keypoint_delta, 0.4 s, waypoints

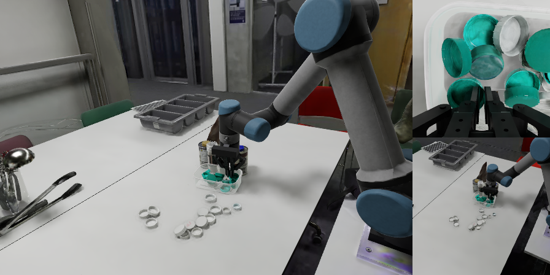R 60 571 920, -1 99 11, -94 -5 34, 5. Camera 617, -3 41 91, 100 6 0

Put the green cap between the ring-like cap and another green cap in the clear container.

R500486500511501496489500504
